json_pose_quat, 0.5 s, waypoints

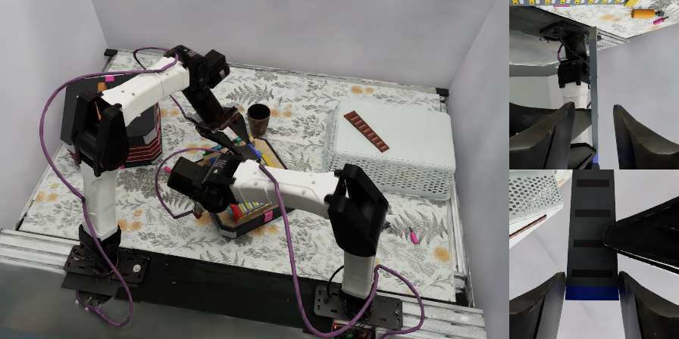R 233 -7 218, 83 -5 -56, 41 74 54, 40. L 271 17 202, -25 -57 -78, 82 -55 14, 29. Camera -328 -114 988, 56 9 -82, 17 -98 1
{"right": {"position": [0.233, -0.007, 0.218], "rotation": [0.447, 0.329, 0.818, 0.148], "gripper": 0.040}, "left": {"position": [0.271, 0.017, 0.202], "rotation": [0.210, 0.843, 0.425, -0.255], "gripper": 0.029}}

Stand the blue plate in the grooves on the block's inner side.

{"right": {"position": [0.233, -0.008, 0.219], "rotation": [0.447, 0.330, 0.818, 0.147], "gripper": 0.000}, "left": {"position": [0.271, 0.017, 0.201], "rotation": [0.209, 0.843, 0.427, -0.250], "gripper": 0.000}}
